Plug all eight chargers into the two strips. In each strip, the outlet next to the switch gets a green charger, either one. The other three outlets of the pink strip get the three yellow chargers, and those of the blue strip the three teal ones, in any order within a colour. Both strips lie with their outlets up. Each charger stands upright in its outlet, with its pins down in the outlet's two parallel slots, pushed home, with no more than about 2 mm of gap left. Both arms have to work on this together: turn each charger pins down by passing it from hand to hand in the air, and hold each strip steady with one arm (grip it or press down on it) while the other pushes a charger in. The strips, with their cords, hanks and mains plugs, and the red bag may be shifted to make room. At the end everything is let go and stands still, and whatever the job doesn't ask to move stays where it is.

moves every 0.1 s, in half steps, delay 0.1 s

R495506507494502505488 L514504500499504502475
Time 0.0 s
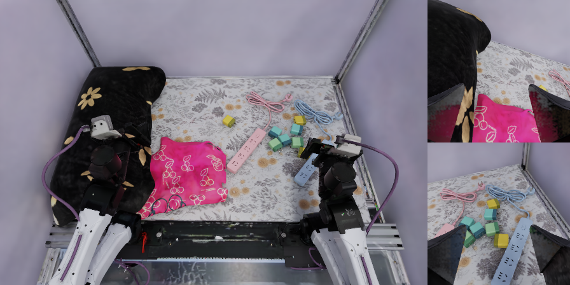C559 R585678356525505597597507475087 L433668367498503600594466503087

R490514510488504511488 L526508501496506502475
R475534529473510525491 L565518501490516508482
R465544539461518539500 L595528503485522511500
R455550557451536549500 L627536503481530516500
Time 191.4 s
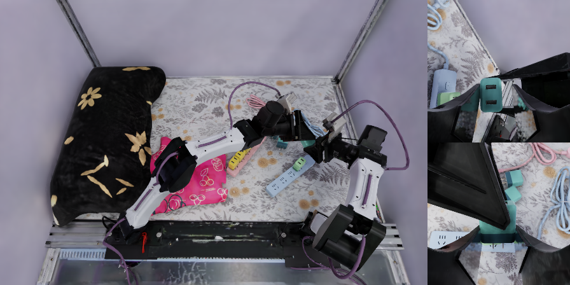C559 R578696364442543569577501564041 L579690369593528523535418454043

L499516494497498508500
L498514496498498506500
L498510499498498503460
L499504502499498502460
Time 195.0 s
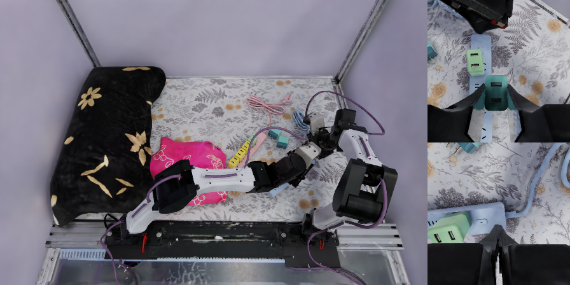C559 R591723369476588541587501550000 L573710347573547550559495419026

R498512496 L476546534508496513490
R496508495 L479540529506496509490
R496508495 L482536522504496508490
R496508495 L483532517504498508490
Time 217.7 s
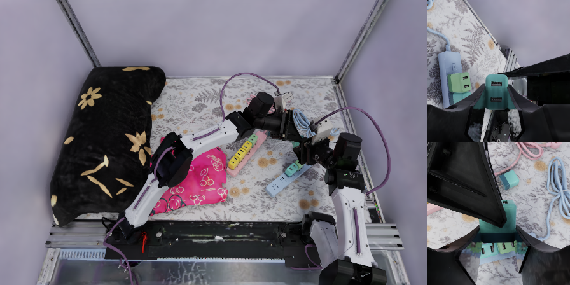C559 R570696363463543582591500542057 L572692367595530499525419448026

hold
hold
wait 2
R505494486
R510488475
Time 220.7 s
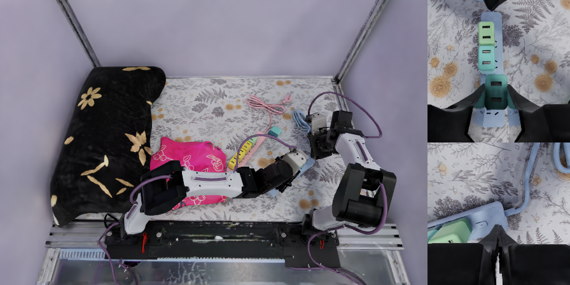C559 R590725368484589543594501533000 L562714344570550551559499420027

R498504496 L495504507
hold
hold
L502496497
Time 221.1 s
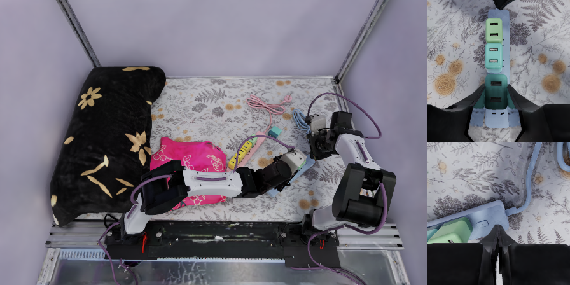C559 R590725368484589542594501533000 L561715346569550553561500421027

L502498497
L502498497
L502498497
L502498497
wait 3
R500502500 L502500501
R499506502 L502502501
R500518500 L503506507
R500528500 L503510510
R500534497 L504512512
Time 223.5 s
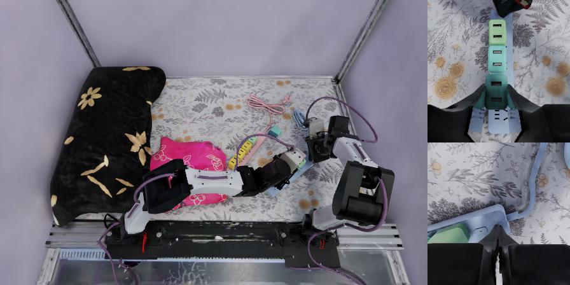C559 R590730368484589544594500533000 L562717348569550553561500421027

R498528482489502502500
R498528482489500502500
R498528482489500502500
R498528482489502502500 L502500501
R498528482489502502500 L504502501
R498528482489502502500 L508504503
R498528482489502502500 L509506504
R498528482489502502500 L512504504
R498528482489502502500 L512500504
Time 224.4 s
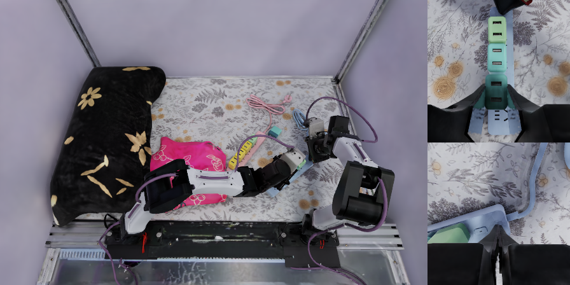C559 R590730368484589544594500533000 L562719348569550553561500421027

R498528482489502502500 L509504504
R498528482489502502500 L506510502
R498528482489502502500 L502514501499500502490
R498528482489500502500 L494526498497500508490
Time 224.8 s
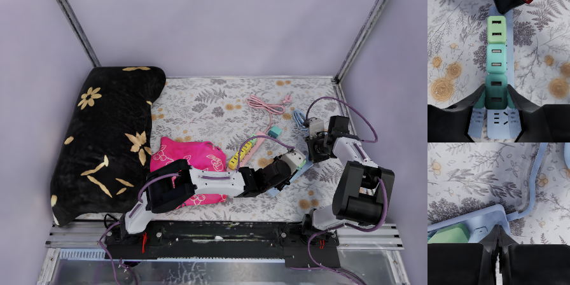C559 R590730368484589544594500533000 L563721348569550553561500421027

R498528482489500502500 L485542494495502511490
R498528482489502502500 L472568488492502521490
R498528482489502502500 L455596483490502532490
R498528482489502502500 L432628475486502544490
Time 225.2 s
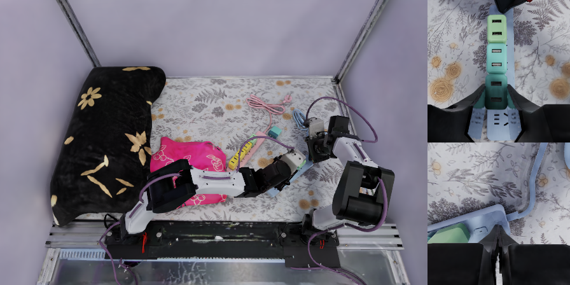C559 R590730368484589544594500533000 L563721348569550553561500421027

R498528482489502502500 L412660468482504558490
R498528482489500502500 L385694459477504572490
R498528482489502502500 L359724450472504585490
R498528482489502502500 L334750440467506596490
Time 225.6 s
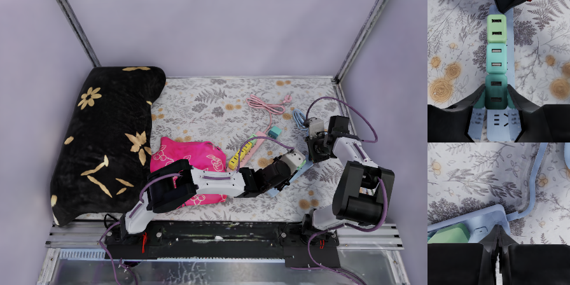C559 R590730368484589544594500534000 L563722348569550553561500421027

R498528482489502502500 L308770432462506610490
R498528482489502502500 L299772428461506612490
R498528482489502502500 L293776426461506615490
R498528482489502502500 L327736437466506598490
R498528482489502502500 L362698450473504581490
R498528482489502502500 L406638466481502555490
R499528480489502502500 L451580483489502529490
R498528482489502502500 L469554488493500520490
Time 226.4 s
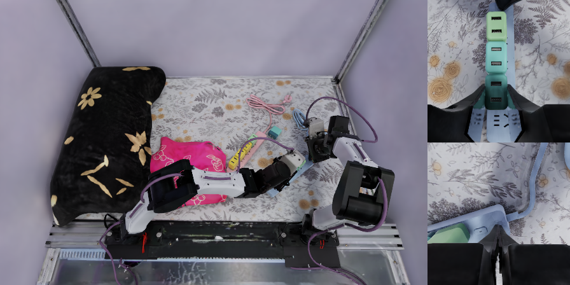C559 R590730368484588544594500534000 L563723348569550553561500421027

R498528482489502502500 L489526495497500508490
R499528480489502502500 L486526495496500509490
R498528482489502502500 L489526495497500508490
R498528482489502502500 L489526495497500508490
R498528482489502502500 L488526496497500508490
R499528480489502502500 L489526495497500508490
R498528482489502502500 L489526495497500508490
R499528480489502502500 L489526495497500508490
R499528480489502502500 L489526495497500508490
R499528480489502502500 L489526495497500508490
R498528482489502502500 L488524496497500508490
R498528482489502502500 L489524495497500508490
R500526483490502500500 L489522495497500508536
R499522484492502501500 L491520496497500508536
R499514487494500501500 L492512497497500505533
R500506493 L501488498500500500500
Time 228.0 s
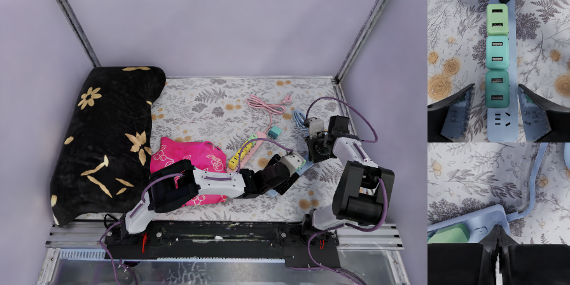C559 R590730368484588544594500534000 L561727348566554552561502420061

R498488496497500500500 L506452499501500491500
R497468500500500500500 L508430499502500490500
R482448519500492500500 L495406489502500490500
R466428535502484501500 L484382481504500488500
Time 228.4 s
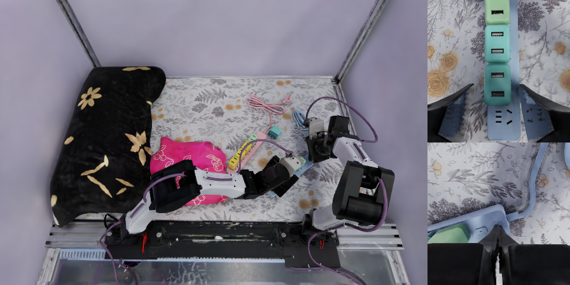C559 R589729367483589542594501534000 L561728347566555551560502420061

R438420574504468501540 L467360467504500488500
R418430596503458502540 L455344459503498485500
R398452607498448503540 L459358457503500485500
R389462610497442505540 L464384460504498488500
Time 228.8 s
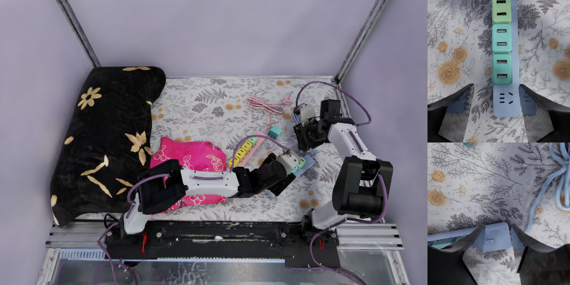C559 R578719382476588541585499552041 L555715343567554551559502420061

R396470600499446504537 L477420477502498490500
R406476593501448506524 L484448489502496494500
R430496561501462506500 L492456494503496492500
R452512540498472506500 L495450497502496490500
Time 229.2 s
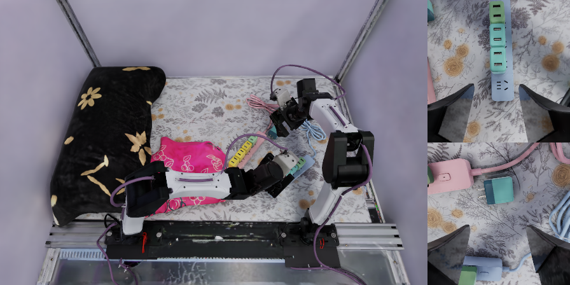C559 R563718398466588534569499572078 L552711341567555550559502419061

R475516514498482506500 L498446496502496490500
R486508510501490506500 L501444496504496488500
R489494512504494505500 L502444497504496488500
R491486513505496506500 L505450496504498488500
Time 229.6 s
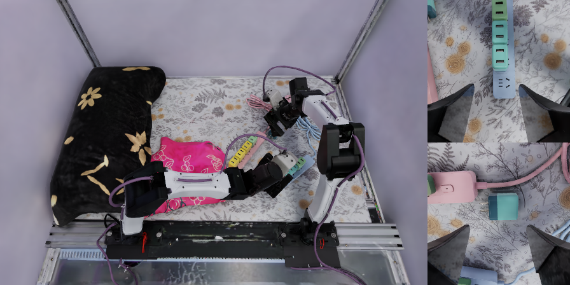C559 R561723399464588530565501576078 L551708340567553552560502420061

R490488510504496505500 L506468499501498491500
R491488509504496505500 L506488502
R491488509504496505500 L506500502
R491488509504496505500 L506500502
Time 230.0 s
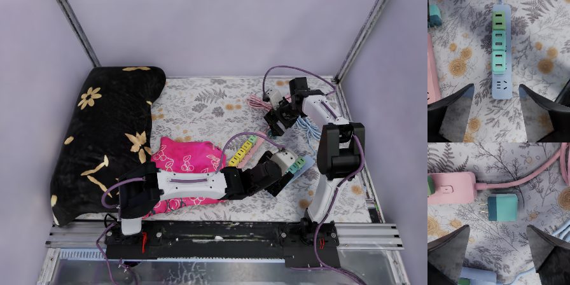C559 R561722399464588530565501576078 L551705340568551553561500421061

R491488509504498505500 L506502502
R494488508 L506502502
R496490509 L506502502
R499490509 L506502502
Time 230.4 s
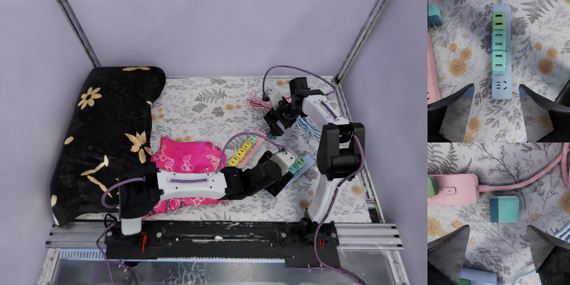C559 R560722400461587530564501577078 L551704340569550553561500421061

R501494506 L504504501
L503506500
L502508501
L502508501
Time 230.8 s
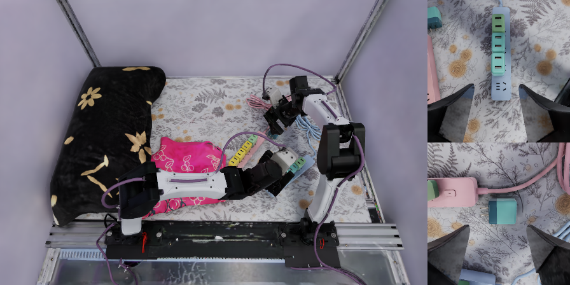C559 R560721400461587531564501577078 L552704340569550553561500421061

L503508500
L502508501
L502504501
hold
hold
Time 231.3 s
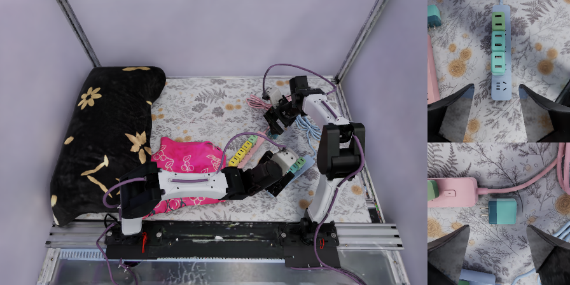C559 R560721400461587531564501577078 L552705340568550553561500421061

hold
R502506497
R502512497
R505530493
R506548487
R508570481
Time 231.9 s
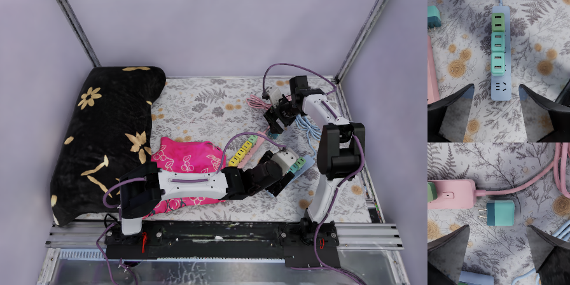C559 R560722401461586532564500577078 L552705340569550553561500421061

R508580481
R507574490
R505570496
R504554498
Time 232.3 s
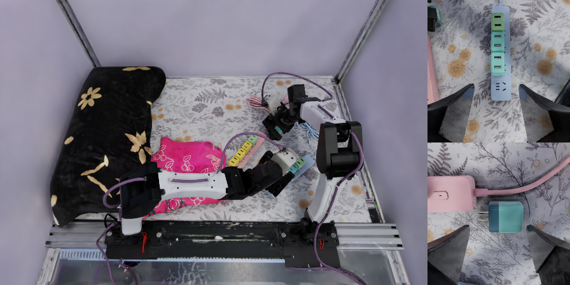C559 R560732399461587531564501577078 L552705340569550552561500421061

R503542495
R505528493
R504522491
R504520488
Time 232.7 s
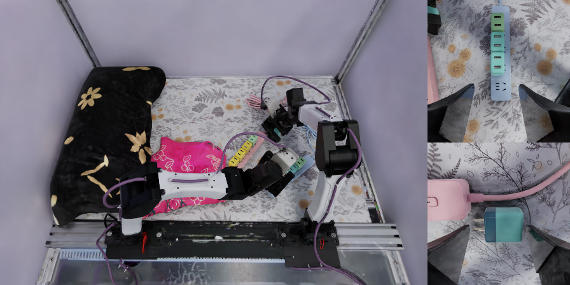C559 R560734400461586533564499577078 L552705340569550552561500421061

R505520486494500498500
R504520483494500498500
R504520483494500498500
R505514486
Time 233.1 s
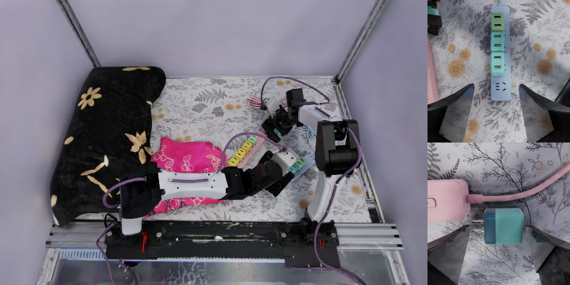C559 R560736399461587531563501577078 L552705340569550552561500421061

R503506495
R504504498
R502502497
R502502497498500499460
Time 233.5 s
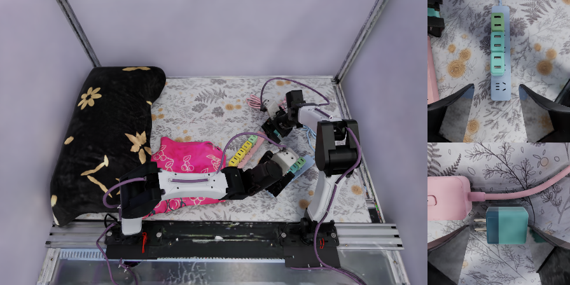C559 R560737399461587531563500577078 L552705340569550552561500421061

R502502497498500499460
R502502497498500499460
R502502497497500500460
R502502497497500500460
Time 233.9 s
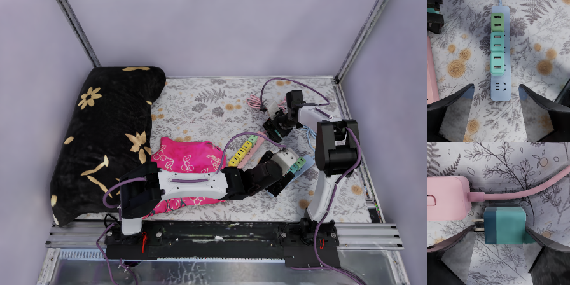C559 R560737399461587532563500578061 L552705340569550552561500421061

R502502497497500500460
R502502497
R502500497
R505492496
R510484497
R521476495
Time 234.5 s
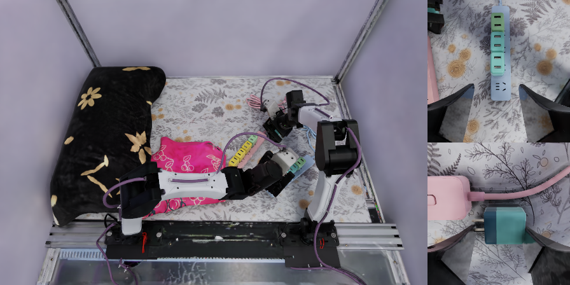C559 R560737399461586531562500578061 L552705340569550552561500421061

R532466496
R535468495
R533468499
R518476503
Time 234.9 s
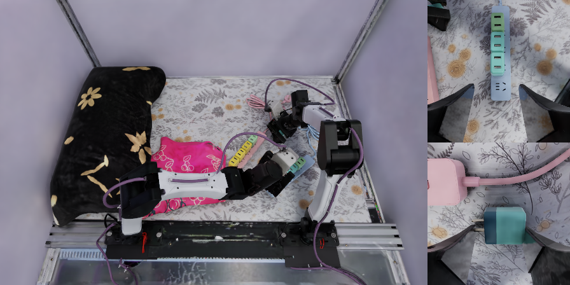C559 R565736397460587528563504578061 L552705340569550552561500421061

R509482504
R505490506505502496490
R505498506505502496490
R505500506505502496490
